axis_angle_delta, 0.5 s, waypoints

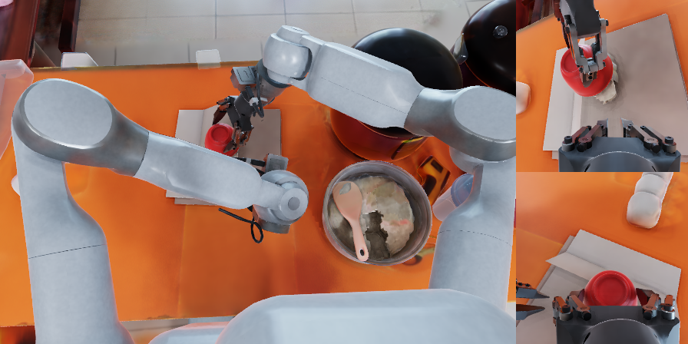R 502 87 96, -17 50 -85, 94 33 1, 78. L 405 44 75, 46 28 -84, -10 -93 -36, 20. Camera 115 12 964, 32 -1 -95, -5 -100 0

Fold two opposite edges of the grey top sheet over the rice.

right position: 0.0 0.0 0.0; rotation: -0.15 0.98 0.12 0.1; gripper: 7.2
left position: 0.8 -9.4 -3.2; rotation: -1.00 -0.01 0.01 21.6; gripper: 2.0
